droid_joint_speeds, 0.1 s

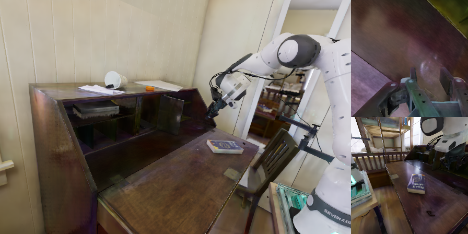R joints -37 32 -11 -102 55 149 63, 532 -525 107, 53 -7 -84, 37 -87 31, 39. Camera 349 594 448, 32 -89 -33, -91 -39 16

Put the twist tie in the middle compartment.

[-0.04, -0.09, -0.12, -0.17, -0.36, -0.13, -0.45, 0.57]
